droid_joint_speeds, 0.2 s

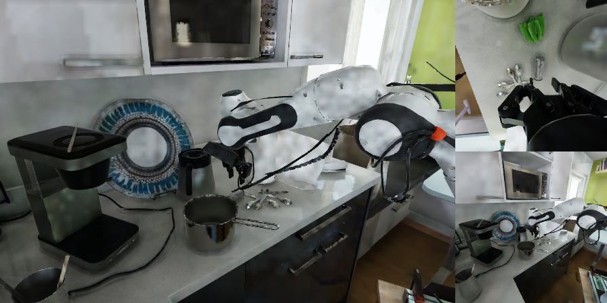R joints -10 34 -14 -80 -2 119 89, 682 -291 98, 3 -20 -98, 94 -32 9, 54. Camera 325 531 558, 40 -84 -36, -90 -43 0

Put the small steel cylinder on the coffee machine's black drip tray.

[0.01, -0.06, 0.02, -0.28, 0.05, 0.33, -0.07, 0.39]
